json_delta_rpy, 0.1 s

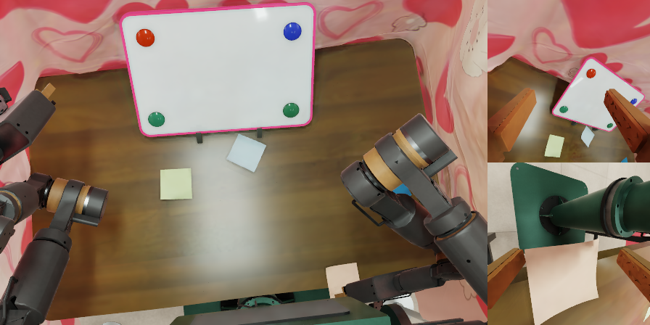R 61 -213 22, -17 49 -86, -2 87 50, 72. L 480 346 372, 73 -19 -65, 21 -84 49, 53. Camera 199 24 1132, 17 -2 -98, -11 -99 0

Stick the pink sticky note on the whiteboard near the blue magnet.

{"right": {"position": {"x": -0.1, "y": 0.7, "z": -0.7}, "grip": 0.99}, "left": {"grip": 0.72}}
